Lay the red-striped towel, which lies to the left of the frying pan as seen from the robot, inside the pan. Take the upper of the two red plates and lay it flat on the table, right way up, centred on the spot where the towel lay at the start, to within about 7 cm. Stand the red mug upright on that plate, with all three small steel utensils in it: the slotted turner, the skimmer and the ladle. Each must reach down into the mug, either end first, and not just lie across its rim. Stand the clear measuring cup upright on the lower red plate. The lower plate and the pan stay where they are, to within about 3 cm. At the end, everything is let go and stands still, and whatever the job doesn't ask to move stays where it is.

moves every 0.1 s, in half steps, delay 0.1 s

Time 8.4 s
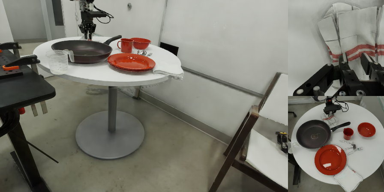C530 R412566536501600502448502415026e381437439

R500328418495502503477
R503350390496502505483
R510394346496502505489
R516428316497500507494
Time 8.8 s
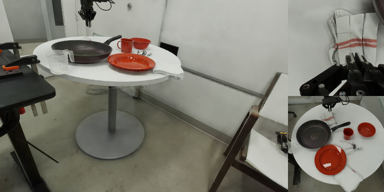C530 R415544528502600501446502416000e380421429

R518452295499498506500
R519464289502496506500
R513470291503496505500
R512472296505496504500
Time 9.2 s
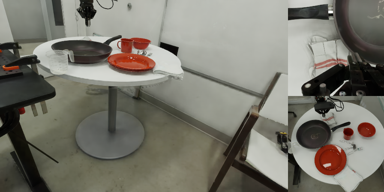C530 R422542504502600497446499416000e380409418

R505492321507498503500
R503510344507498503500
R497540381507498503500
R495562414507498503500
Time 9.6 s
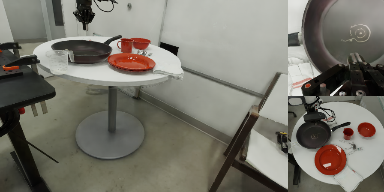C530 R426547478501600498447498416000e381403408

R491580448507498503500
R494592473
R495590489
R501582497
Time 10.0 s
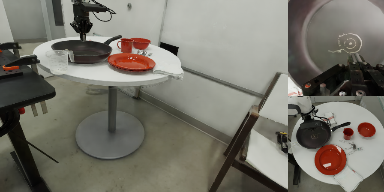C530 R425558471500600498447499415000e384405410

R506560501
R509540506
R511516509
R511500509
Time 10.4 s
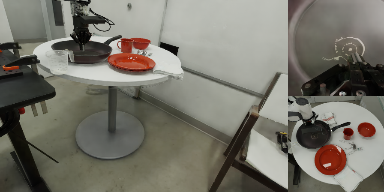C530 R424571470499600499446499416000e389412416

R510490508
R509486506
R508484504
R506486501
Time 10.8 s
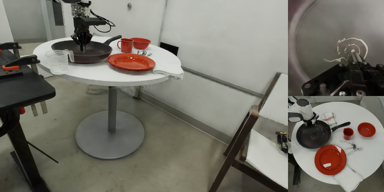C530 R424571471500600499447499415000e389413417

R504488499
R501488497
R498490497
R495492496
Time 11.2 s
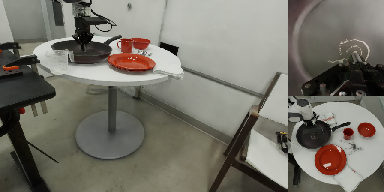C530 R426570471500600500447501415000e390412416

R492496496
R489498495
R492500496
R493500497
